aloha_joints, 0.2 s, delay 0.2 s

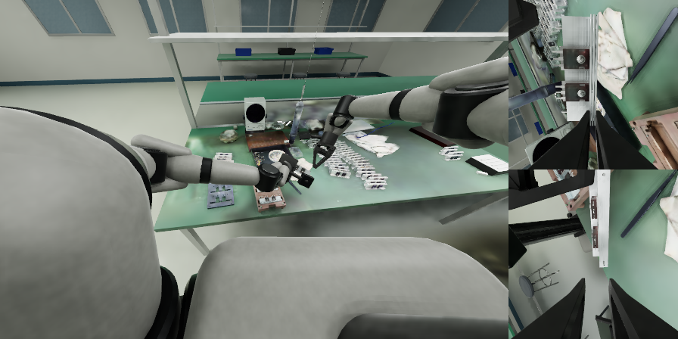R joints -80 28 -88 -52 37 35 -92, 486 -196 158, -47 35 -81, 74 -34 -58, 23. L joints -56 27 -87 -111 -29 45 -18, 495 -93 134, 66 -44 -61, -46 41 -79, 5. Torso joints 572. Base. Camera 62 59 567, 70 0 -72, 0 -100 0
[-0.979, 0.477, -1.518, -1.943, -0.512, 0.786, -0.306, 0.06, -1.402, 0.480, -1.531, -0.904, 0.644, 0.605, -1.598, 0.25, 0.572, 0.000, 0.000, 0.000]

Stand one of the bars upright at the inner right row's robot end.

[-0.982, 0.471, -1.530, -1.937, -0.528, 0.779, -0.291, 0.00, -1.402, 0.478, -1.531, -0.903, 0.645, 0.605, -1.593, 0.27, 0.572, 0.000, 0.000, 0.000]
